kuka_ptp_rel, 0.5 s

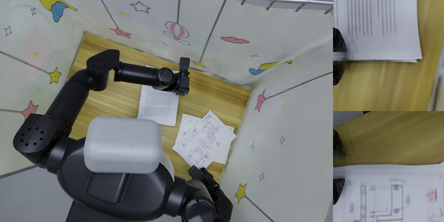R joints 82 -23 -17 -138 36 19 46, -10 -326 14, 7 16 -98, 89 -45 0, 34. L joints -65 7 -99 -75 153 2 72, 370 -82 27, 0 0 -100, 19 -98 0, 11. Camera 176 -77 1125, 7 2 -100, 33 -94 0

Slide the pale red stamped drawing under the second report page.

R: PTP_REL {A1 -0.05, A2 -0.02, A3 -0.13, A4 0.16, A5 -0.11, A6 -0.15, A7 0.00}
R: GRIP(34.9)
L: GRIP(0.0)
